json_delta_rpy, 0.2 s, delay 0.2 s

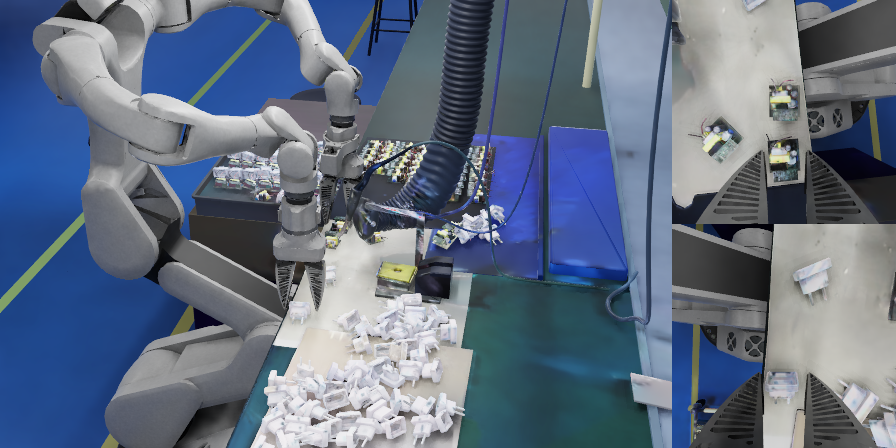R 437 -171 25, 0 0 -100, 100 8 0, 57. L 442 200 24, -1 -8 -100, -99 11 0, 51. Camera 820 -1704 1066, -17 86 -48, 98 20 0

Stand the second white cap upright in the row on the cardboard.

{"right": {"position": {"x": 1.1, "y": -5.4, "z": 18.7}, "rotation": {"roll": 3.6, "pitch": 0.4, "yaw": 0.1}, "grip": 0.42}, "left": {"position": {"x": 0.3, "y": 0.9, "z": 10.7}, "grip": 0.44}}
